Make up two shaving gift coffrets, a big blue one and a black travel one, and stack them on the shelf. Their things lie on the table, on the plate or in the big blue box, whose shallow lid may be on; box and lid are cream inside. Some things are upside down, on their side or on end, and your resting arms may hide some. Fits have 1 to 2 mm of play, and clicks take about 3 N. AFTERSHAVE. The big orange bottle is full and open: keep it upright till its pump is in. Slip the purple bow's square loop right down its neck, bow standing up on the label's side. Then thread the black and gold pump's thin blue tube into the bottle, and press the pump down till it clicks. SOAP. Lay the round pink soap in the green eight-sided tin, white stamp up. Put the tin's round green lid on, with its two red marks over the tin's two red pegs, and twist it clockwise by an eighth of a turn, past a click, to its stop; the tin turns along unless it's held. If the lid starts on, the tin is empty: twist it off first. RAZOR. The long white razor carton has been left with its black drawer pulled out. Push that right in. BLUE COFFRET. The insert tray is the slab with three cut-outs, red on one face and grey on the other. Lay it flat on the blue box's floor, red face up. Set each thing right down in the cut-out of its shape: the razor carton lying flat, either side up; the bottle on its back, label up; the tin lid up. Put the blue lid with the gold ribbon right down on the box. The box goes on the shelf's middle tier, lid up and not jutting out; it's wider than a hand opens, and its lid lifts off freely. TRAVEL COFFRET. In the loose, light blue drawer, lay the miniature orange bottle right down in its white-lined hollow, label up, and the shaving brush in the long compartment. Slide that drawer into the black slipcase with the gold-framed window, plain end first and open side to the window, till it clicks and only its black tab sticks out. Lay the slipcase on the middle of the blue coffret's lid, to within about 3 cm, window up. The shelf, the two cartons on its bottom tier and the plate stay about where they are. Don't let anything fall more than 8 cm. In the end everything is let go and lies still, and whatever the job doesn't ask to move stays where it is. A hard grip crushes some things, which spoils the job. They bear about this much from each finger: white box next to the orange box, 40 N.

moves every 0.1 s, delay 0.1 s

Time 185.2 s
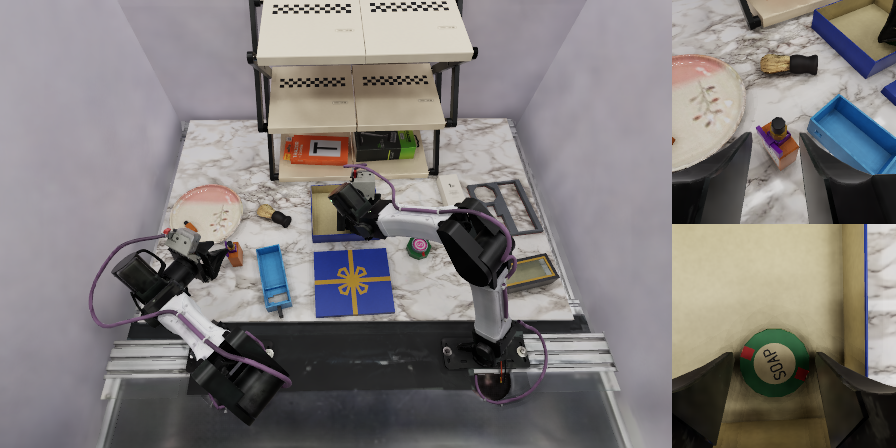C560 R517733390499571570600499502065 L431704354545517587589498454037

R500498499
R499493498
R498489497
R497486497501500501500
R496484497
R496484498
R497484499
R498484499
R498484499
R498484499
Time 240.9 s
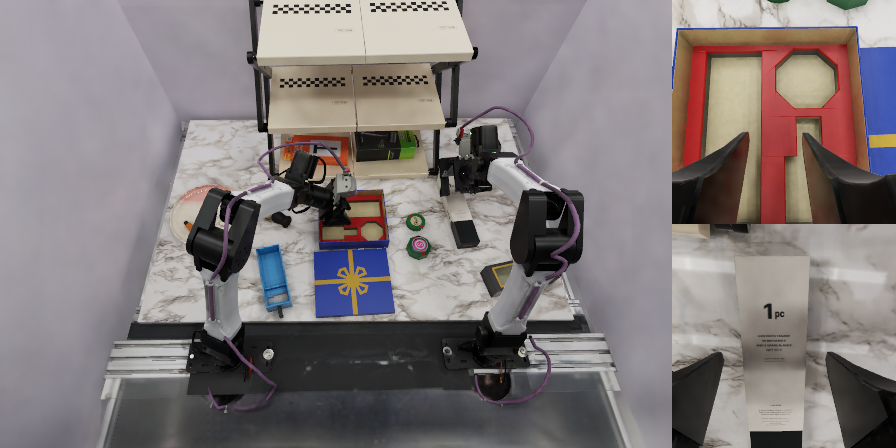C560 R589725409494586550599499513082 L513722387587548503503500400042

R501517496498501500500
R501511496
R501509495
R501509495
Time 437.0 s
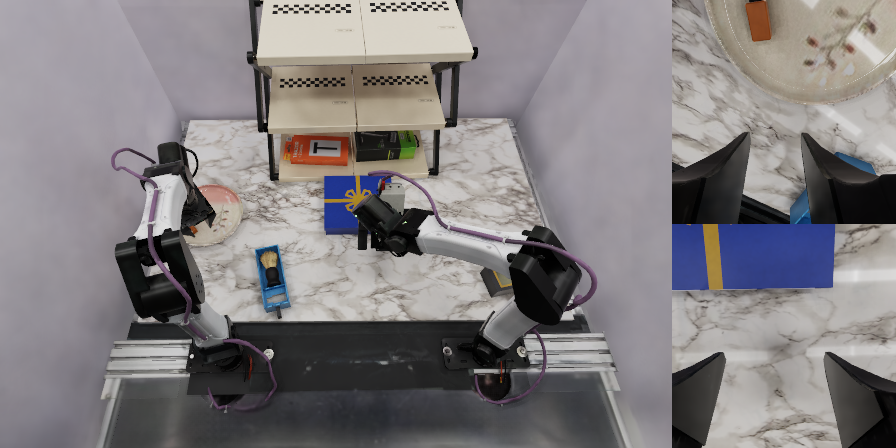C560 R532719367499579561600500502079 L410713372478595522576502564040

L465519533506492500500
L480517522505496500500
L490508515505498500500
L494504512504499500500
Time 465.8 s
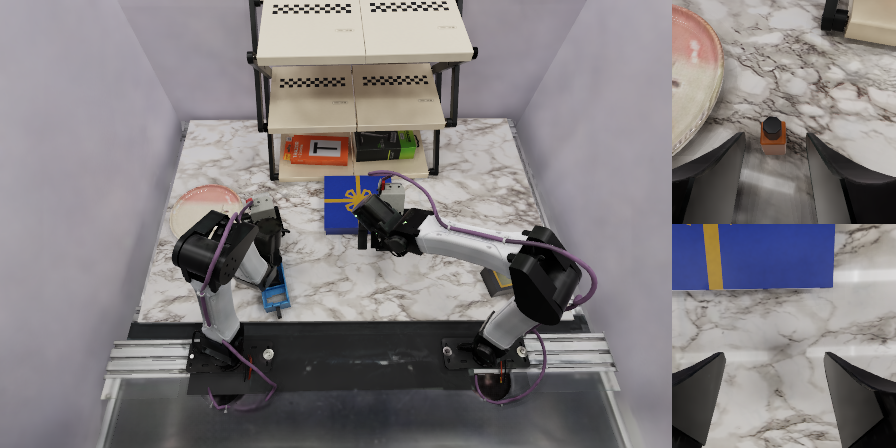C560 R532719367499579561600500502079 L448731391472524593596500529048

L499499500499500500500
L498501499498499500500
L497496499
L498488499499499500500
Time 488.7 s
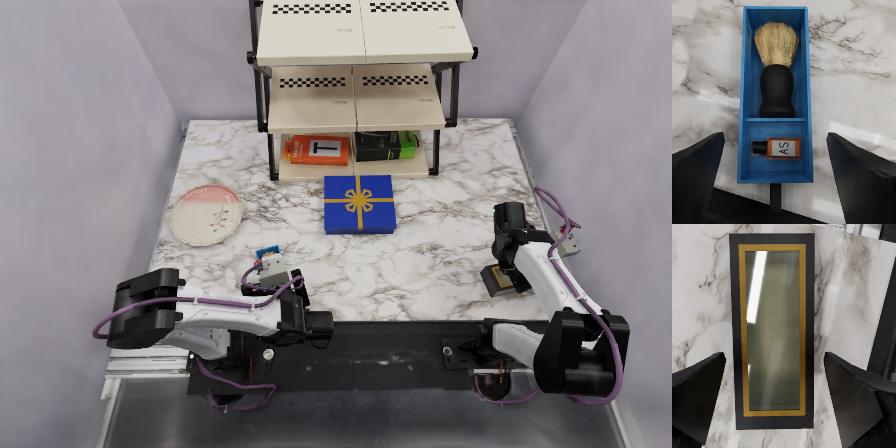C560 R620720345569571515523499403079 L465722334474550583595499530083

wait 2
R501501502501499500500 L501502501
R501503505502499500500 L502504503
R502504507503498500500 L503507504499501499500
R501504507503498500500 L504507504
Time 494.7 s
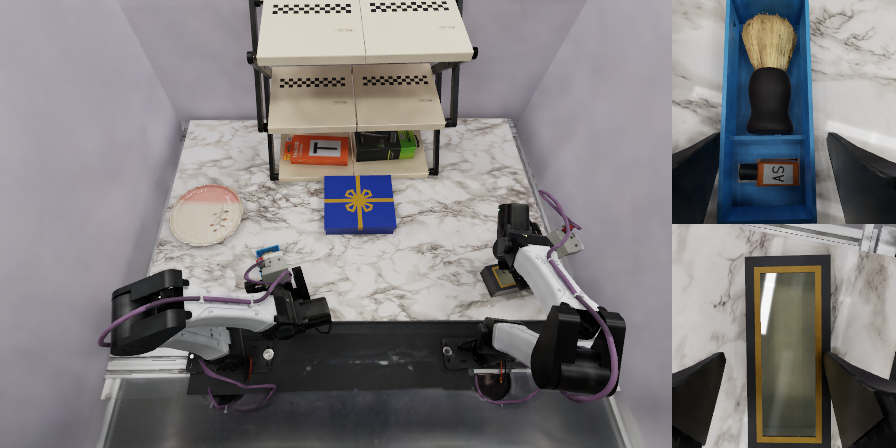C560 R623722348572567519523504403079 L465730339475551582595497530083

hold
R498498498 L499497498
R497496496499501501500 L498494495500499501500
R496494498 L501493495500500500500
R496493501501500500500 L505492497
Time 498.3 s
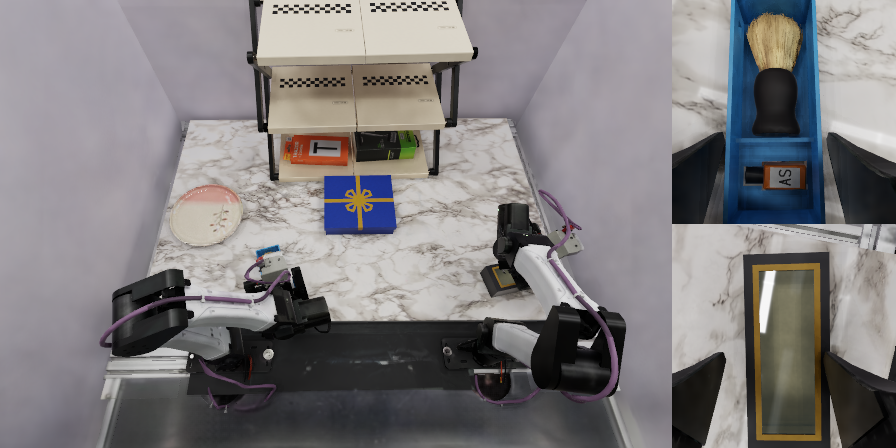C560 R623722348571567519522504403079 L463731339474551582595499531083

R500500500 L500500500500500500500
hold
hold
hold
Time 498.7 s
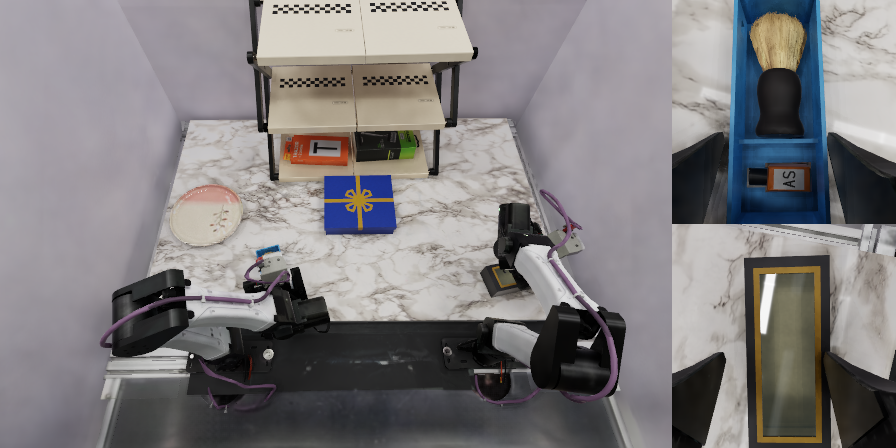C560 R623721348572567519522504403079 L463732339474551582595500531083

hold
R499499497
R497496495498500500500
R497494498499500500500
R497493501501500500500
R498495501
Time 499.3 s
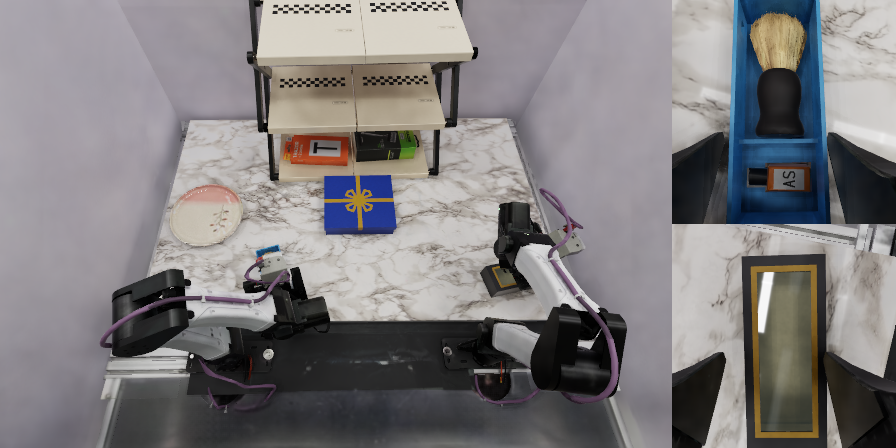C560 R623720348571568518522503402079 L463732339474551582595500531083

R499498499
hold
hold
hold
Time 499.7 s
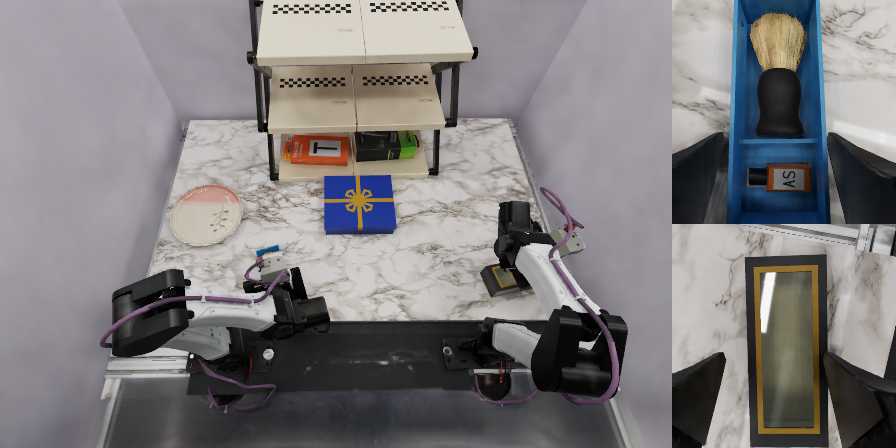C560 R623720348571568519522504402079 L463732339474551582595500531083

hold
R498502498499500500500
R497504496498499501500
R496506494497499502500
R497506494497499502500
R495508494496499503500
R494511495496498503500
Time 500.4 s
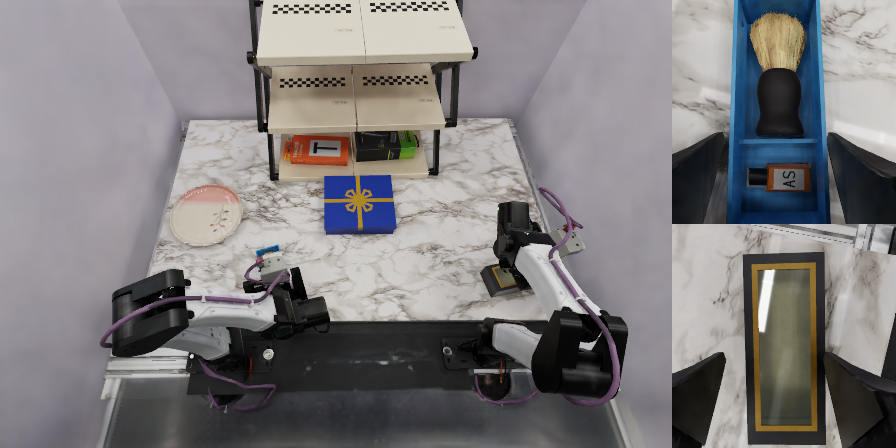C560 R622720347571568518522503402079 L463732339474551582595500531083

R495513496496498503500
R497515498497498503500
R498516498497499503500
R499519498497499503500
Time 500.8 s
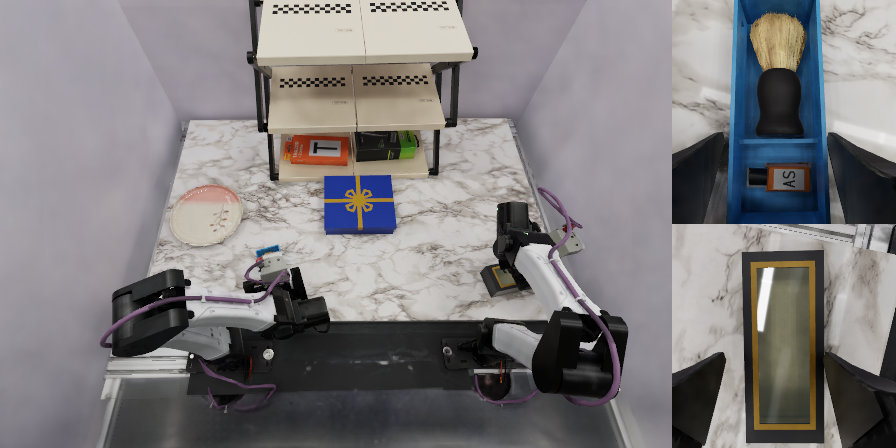C560 R622720347571568518522503403079 L463732339474551582595500531083

R499522497497498503500
R500523496496498503500
R501522496496498503500
R501522498496498503500
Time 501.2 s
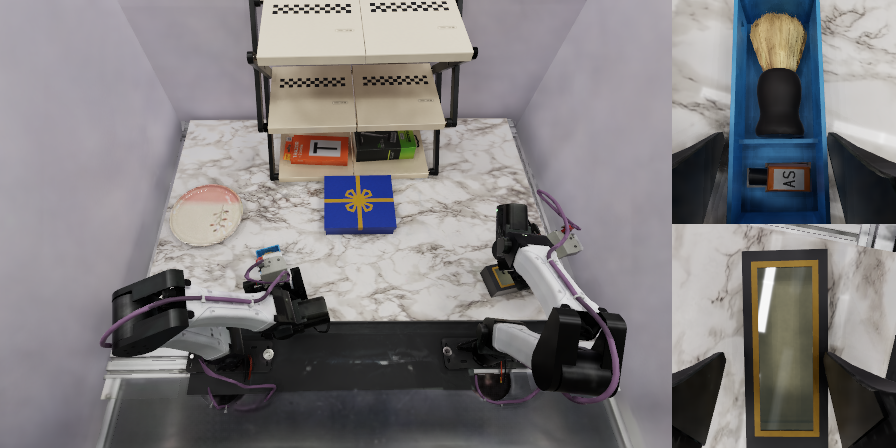C560 R622722348571568519522504403079 L463732339474551582595500531083

R500522498496498503500
R500500500500500500500
R500500500
hold
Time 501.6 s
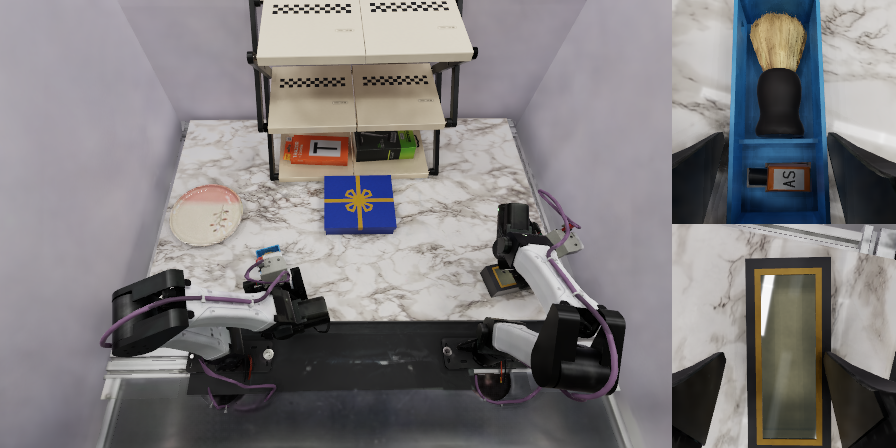C560 R624722348572567519523503403079 L463732339474551582595500531083

hold
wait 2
R498498498499500500500
R497496496
R497494498
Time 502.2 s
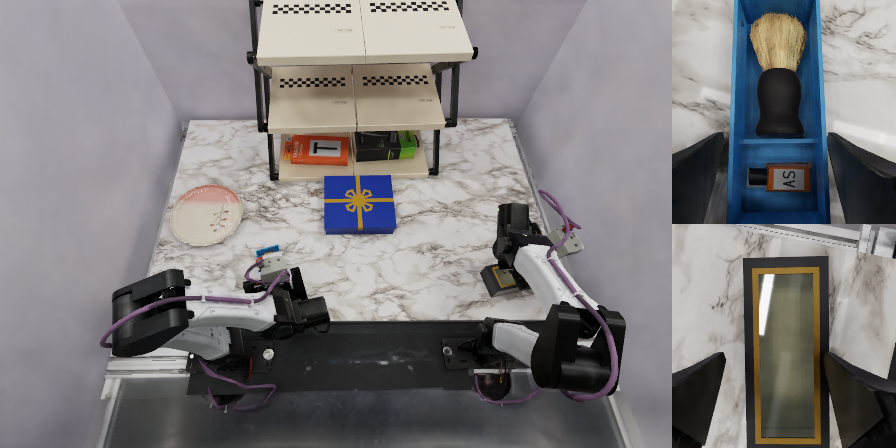C560 R623722348572567518522503403079 L463732339474551582595500531083

R497493500501500500500
R498494502
R499497501
hold
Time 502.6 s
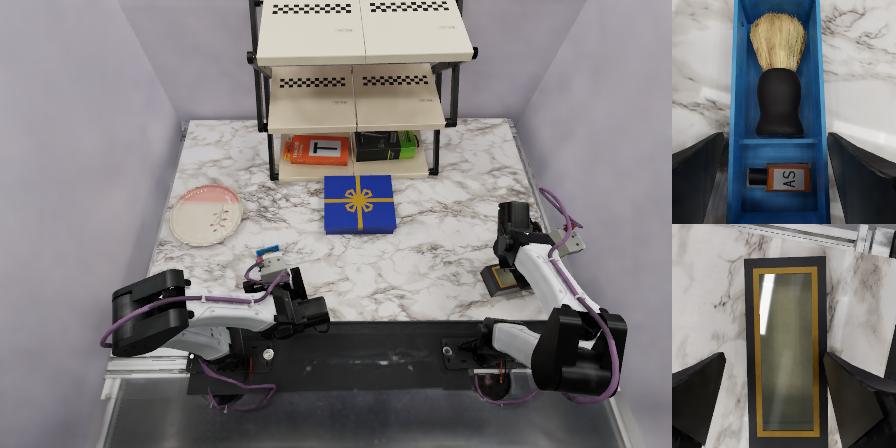C560 R623720348572567518522504402079 L463732339474551582595500531083

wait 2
R499501498497498501500
R499502496495497503500
R501501495495497504500
R503500494495497504500
R503500495496498504500
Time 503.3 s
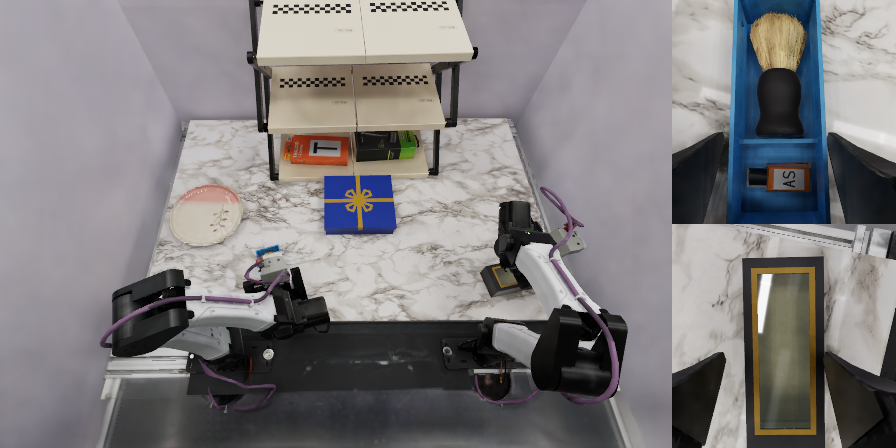C560 R623719347571568517522502402079 L463732339474551582595500531083

R501500497497498503500
R499501500497498503500
R498502500497497503500
R498503500498498503500
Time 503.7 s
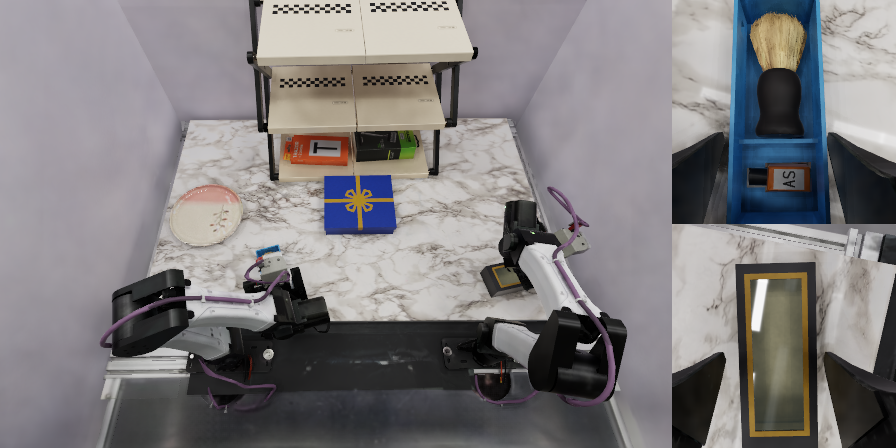C560 R624719346571569516521501402079 L463732339474551582595500531083

R498504499498498503500
R498504499498498503500
R498503499498498502500
R499502500
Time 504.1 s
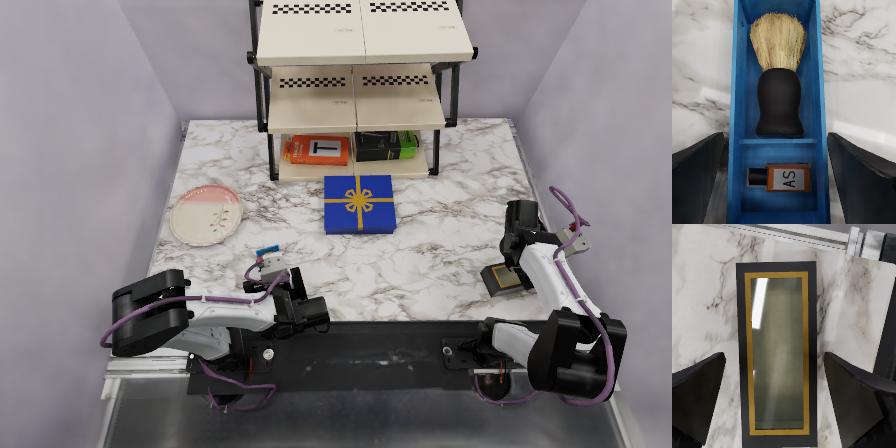C560 R624719346570570516522501402079 L463732339474551582595500531083

R499502500
hold
hold
hold
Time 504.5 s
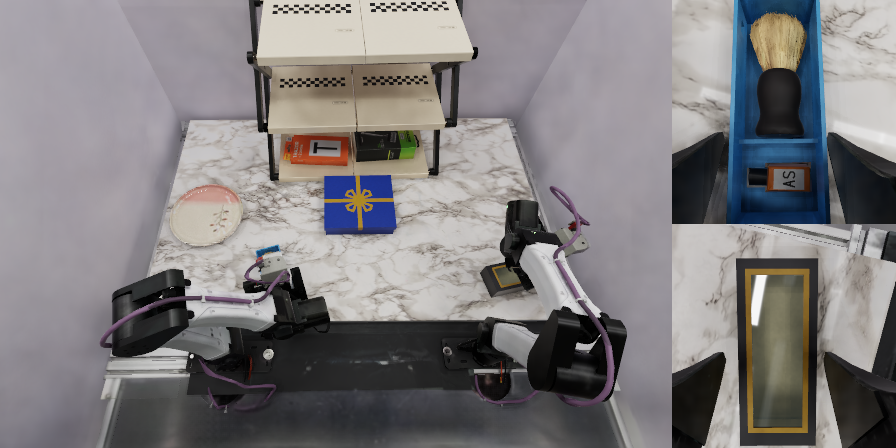C560 R624719346569571517524500403079 L463732339474551582595500531083

R500503502
R500506503501500500500
R500506503
R500507503
R500510502
R500511500
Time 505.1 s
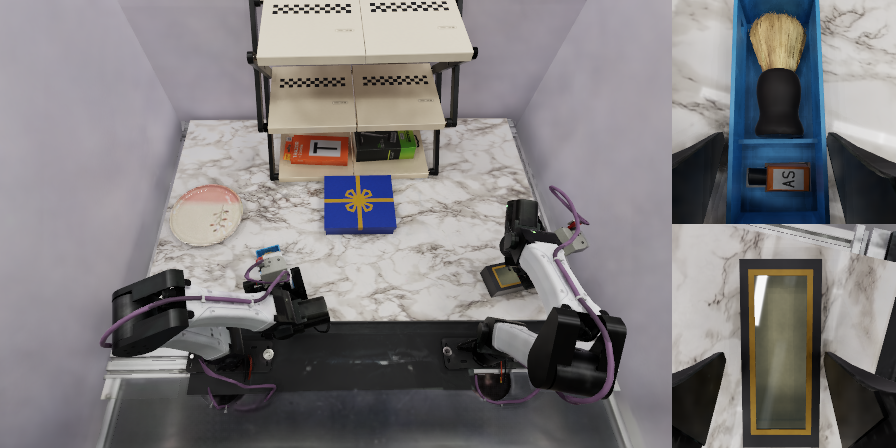C560 R624719347569571517524501403079 L463732339474551582595500531083

R500515499
R500516497
R500515497
R500516497
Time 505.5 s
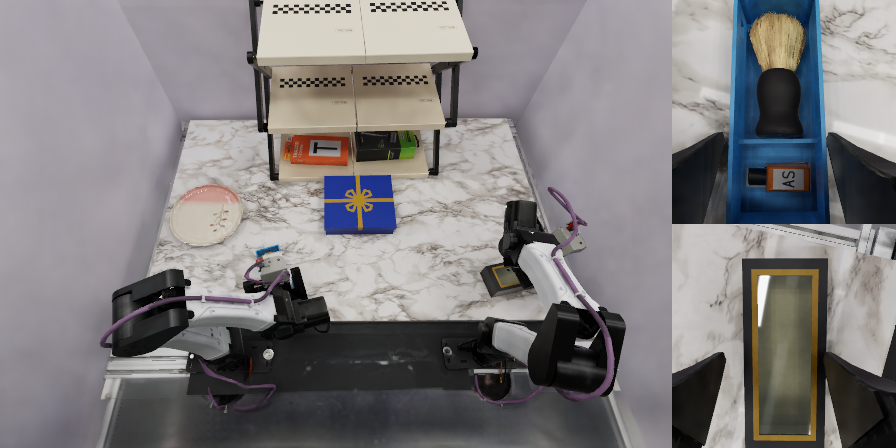C560 R624721348569570518524501403079 L463732339474551582595500531083

R500516497
R500514497
R500500500
R500500500500500500500
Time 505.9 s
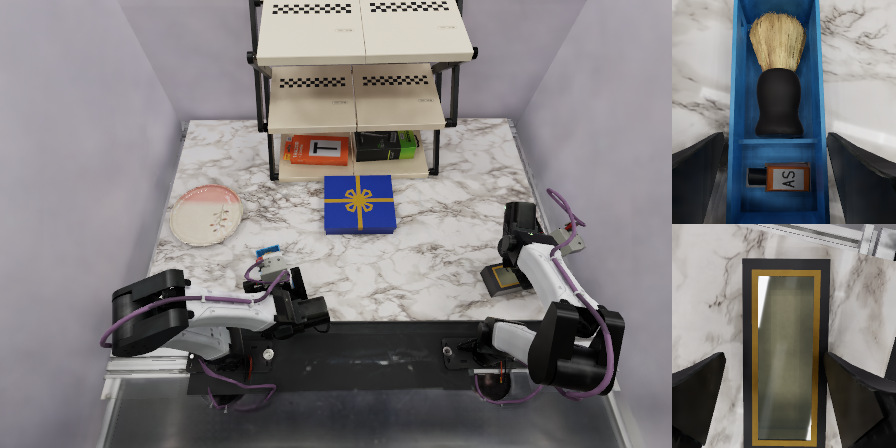C560 R624722348569570518525501403079 L463732339474551582595500531083

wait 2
R500500497
R499500494499501501500
R499500492
R499500491499502501500
R498499491
R499498494
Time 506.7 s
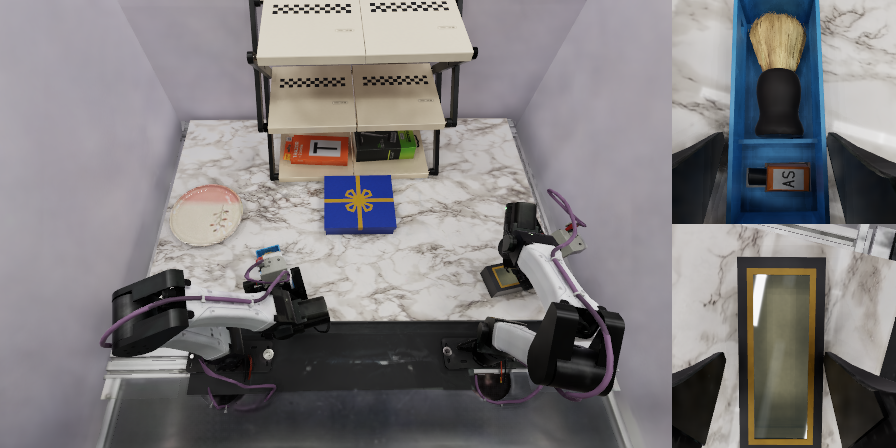C560 R624722347569571517524499403079 L463732339474551582595500531083

R499498496
R500498499
hold
R500499500
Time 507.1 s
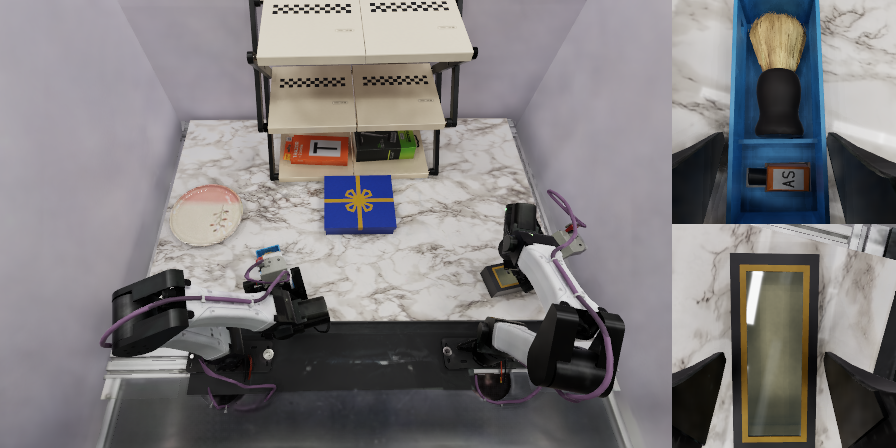C560 R624722346569571516524498403079 L463732339474551582595500531083

R500500499
R501502499503502500500
R501503498
R500506498
R500508499
R499510499
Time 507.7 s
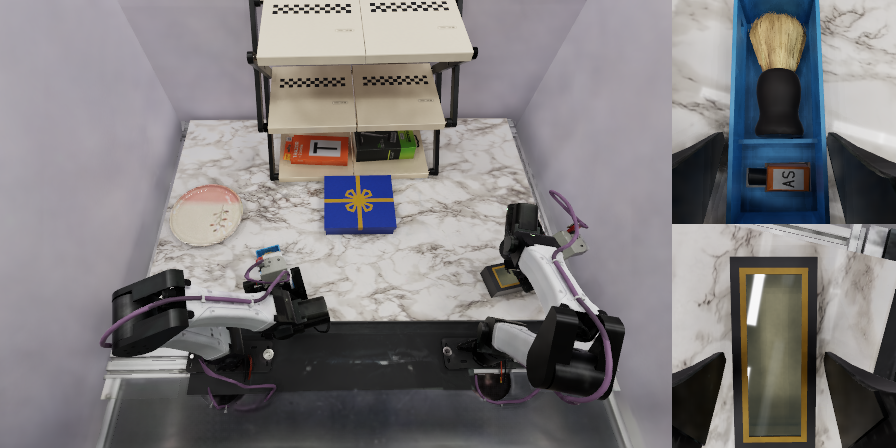C560 R625722346569571516523499403079 L463732339474551582595500531083

R499511498
R499512498
R499512499
R499513499
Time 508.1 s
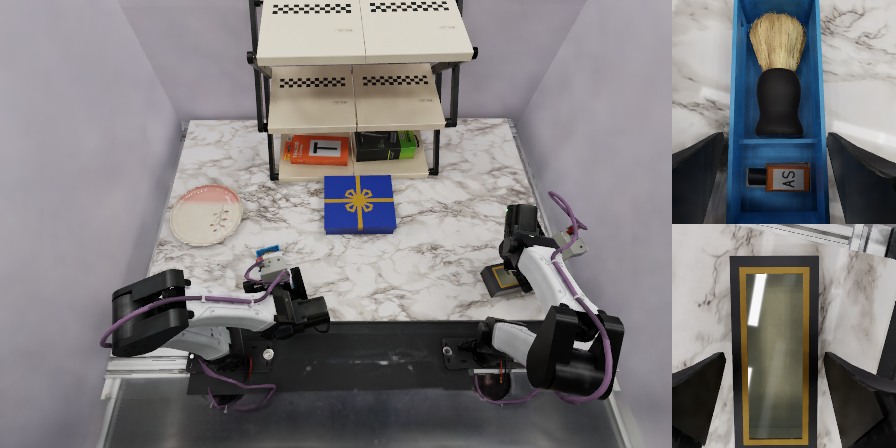C560 R625723346569571517523500403079 L463732339474551582595500531083

R499515499
R499516499
R498517499
R498516499
